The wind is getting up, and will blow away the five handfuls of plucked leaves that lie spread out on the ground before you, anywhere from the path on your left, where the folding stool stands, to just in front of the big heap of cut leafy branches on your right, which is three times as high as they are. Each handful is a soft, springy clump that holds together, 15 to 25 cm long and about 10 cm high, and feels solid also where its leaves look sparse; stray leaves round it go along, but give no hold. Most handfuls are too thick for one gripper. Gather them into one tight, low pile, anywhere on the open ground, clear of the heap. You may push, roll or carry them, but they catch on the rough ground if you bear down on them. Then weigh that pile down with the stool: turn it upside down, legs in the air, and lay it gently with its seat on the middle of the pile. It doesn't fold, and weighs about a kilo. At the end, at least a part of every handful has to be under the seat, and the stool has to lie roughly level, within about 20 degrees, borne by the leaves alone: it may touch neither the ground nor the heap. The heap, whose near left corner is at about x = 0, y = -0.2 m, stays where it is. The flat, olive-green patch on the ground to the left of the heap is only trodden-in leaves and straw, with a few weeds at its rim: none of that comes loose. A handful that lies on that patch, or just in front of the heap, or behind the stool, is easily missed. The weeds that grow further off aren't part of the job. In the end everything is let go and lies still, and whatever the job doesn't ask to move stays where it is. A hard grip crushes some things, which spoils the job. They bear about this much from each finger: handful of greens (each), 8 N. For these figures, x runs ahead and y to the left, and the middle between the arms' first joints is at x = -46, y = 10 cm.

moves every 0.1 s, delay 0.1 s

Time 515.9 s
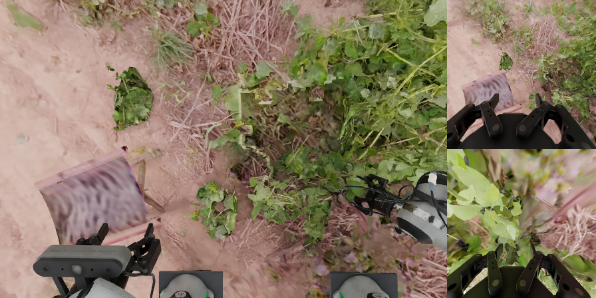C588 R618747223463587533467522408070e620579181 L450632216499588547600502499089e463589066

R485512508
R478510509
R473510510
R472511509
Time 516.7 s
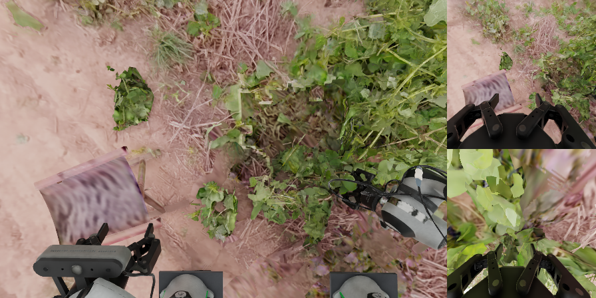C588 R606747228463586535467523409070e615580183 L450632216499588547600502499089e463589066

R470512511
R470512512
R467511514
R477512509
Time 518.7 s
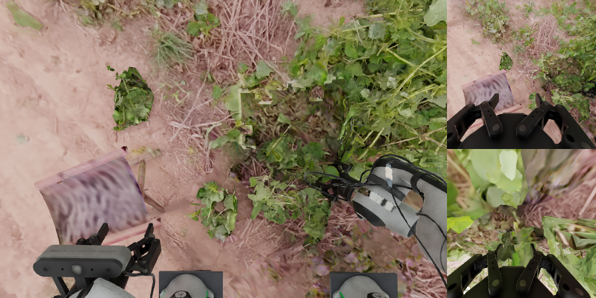C588 R587746235462586534468523408070e607582184 L450632216499588547600502499089e463589066

R497509500
R498507500
R498505500
R498503500
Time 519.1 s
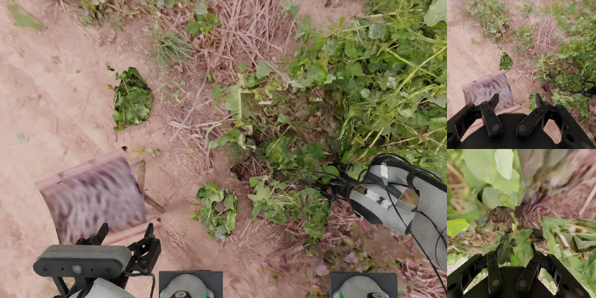C588 R587748235463587533467521408070e606583186 L450632216499588547600502499089e463589066

hold
hold
hold
hold
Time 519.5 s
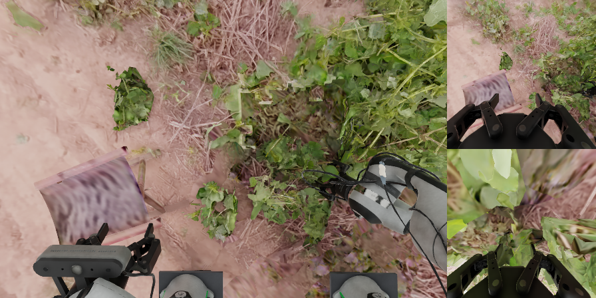C588 R586749235463587533467520408070e606584187 L450632216499588547600502499089e464588066

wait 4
R506486498501500500520 L490493509499496498480
R512474496501500500520 L480486517499492497480
R513472496501500500519 L479485519498491496482
R514463494502498500507 L473483525497489496500
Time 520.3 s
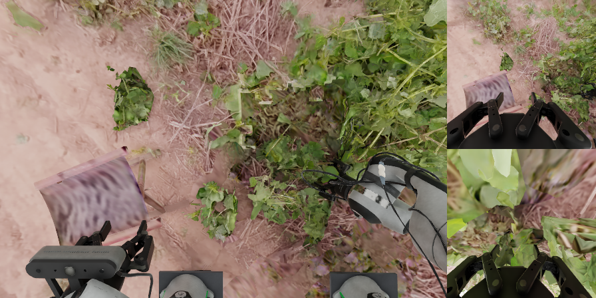C588 R586749235463587533466521408086e606583186 L448630217499588547600501501070e464587067

R514458491503495500500 L470483530496487495500
R514454489504494500500 L467481534496485494500
R513459489504495500500 L472484530496488495500
R510457488506492500500 L471484531496488494500
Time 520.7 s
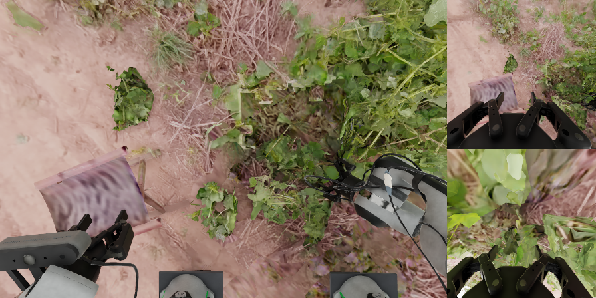C588 R588742235462586534470523408090e607579181 L440624223497589546599497512070e465580075

R507454487507489500500 L471483531496487493500
R504451487509486500500 L468480532496485492500
R503456488508488501500 L475483526496488493500
R500456488509488501500 L474484528495488493500
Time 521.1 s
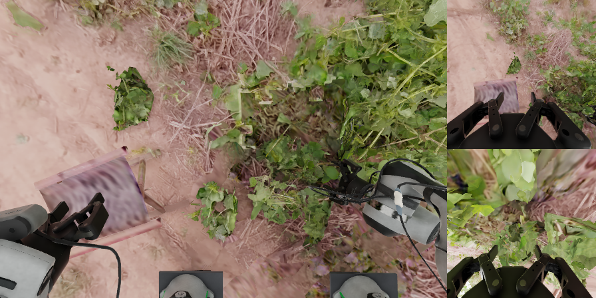C588 R588733235460585535479529407090e608573172 L431619231495589544597493524070e464572085

R497456487509487501500 L473485530495487493500
R494456487510485501500 L469484532496485492500
R496462487509487501500 L474488528496487493500
R494466488510487501500 L472491530496487492500
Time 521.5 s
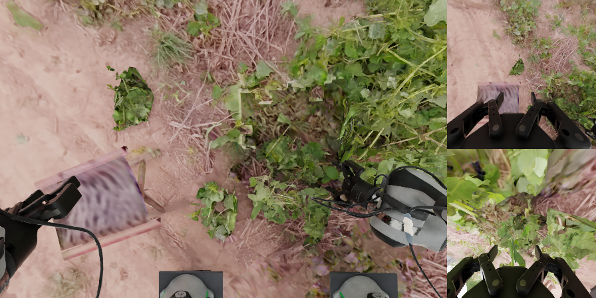C588 R585723234456582537488535407090e608568163 L423614238494591542593490535070e463566096

R491470487511486500500 L470494532496486492500
R488472488512484500500 L466494534496484491500
R491476488509487500500 L471496529496487492500
R492479489510487499500 L470500531496487493500
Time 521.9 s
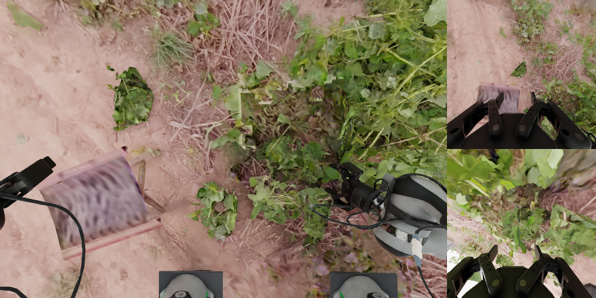C588 R581717233451578538499543410090e608565157 L414611245494592539587485547070e462562107

R492481490511486499500 L469504533496486493500
R490482490513485499500 L466506535496485493500
R493484490511488500500 L472506530497487494500
R492485491511489500500 L471510531497487495500
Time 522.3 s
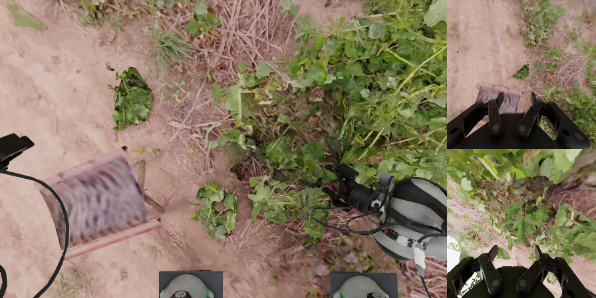C588 R577714233446575539510551415090e608564155 L405612253493593536580483558070e459560120

R490485491512489500500 L471513531497487495500
R487484492514488499500 L468515533497486495500
R490485492512490499500 L473513528498488495500
R488485492512490499500 L472517529498488496500
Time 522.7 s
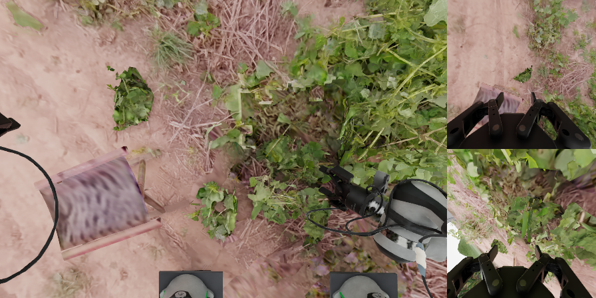C588 R572713232442571540519559422090e608564154 L397615261492594533572482567070e457560131

R486485492512489500500 L471521530498488496500
R483485492513488500500 L469524532498487495500
R487487492511490500500 L473520529499489496500
R486488493511490499500 L471522530499488496500
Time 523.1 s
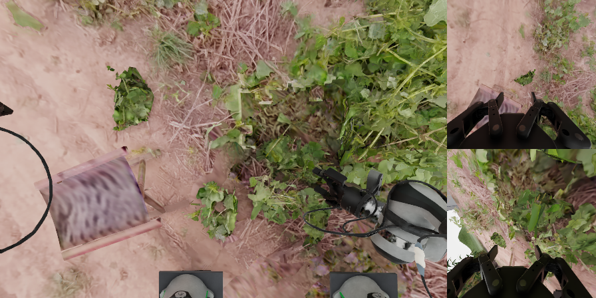C588 R567711232438567540527567430090e608564154 L390621267491595530564482575070e454561142

R484489493512489499500 L471523531500488497500
R480490493513488500500 L468526533500487497500
R484491493511490500500 L473522529500489497500
R484493493511490500500 L471523530500489497500
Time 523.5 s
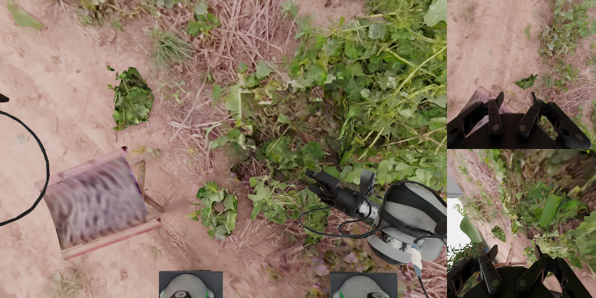C588 R561709232434563540534573441090e607564154 L382628274490596527556483581070e451564152

R484495493511489499500 L470524532500488497500
R481496494512488499500 L467526534500487497500
R485497494510490499500 L472522529500489498500
R480497496512488499500 L471524530500489498500
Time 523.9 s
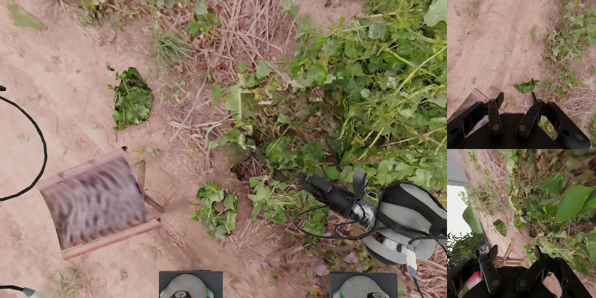C588 R555708231430559539540579452090e606564154 L375635280489596525547483587070e447569162

R474497498515486499500 L470525531500488497500
R478497499513488500500 L475519526500490497500
R473498499514486500500 L482513519500493498500
R470499500516484499500 L490507511500495498500
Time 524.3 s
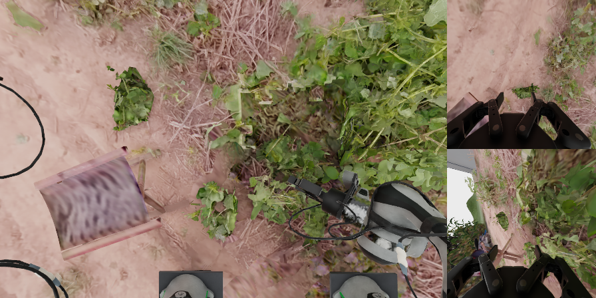C588 R548707230425555537545583467090e605565156 L368641287488596524539482590070e443574171

R465498500519481499500 L496501506500497498500
R461499500520480499500 L499498503500497498500
R460499500520479499500 L499498501500498497500
R460500500520479499500 L499500501500498497500
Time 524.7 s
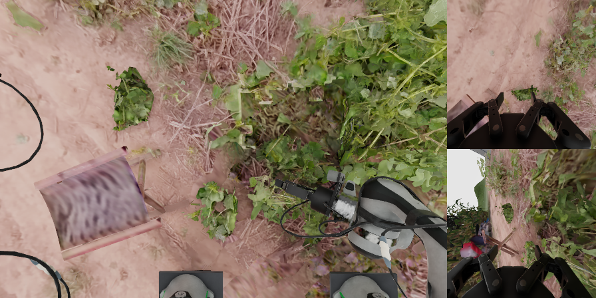C588 R537706230419549532549587491090e603567161 L366642289488596524538483591070e442577174

R460500500520478499500 L499502501
R461500499520478499500 L498503502
R460501499520478500500 L499503502
R460501498520478500500 L500502502
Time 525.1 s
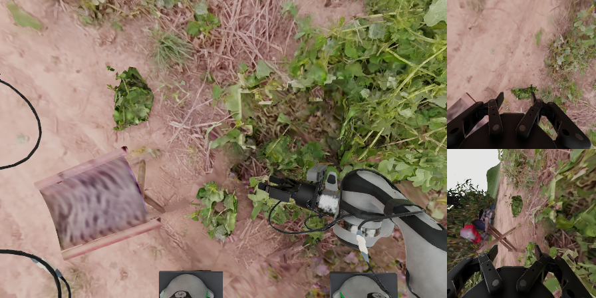C588 R524705230414544525549585518090e600570166 L366642289489597523536482592070e442577174

R458501498521479502500
R457502499522479504500
R456502499522480505500
R456504500523480506500
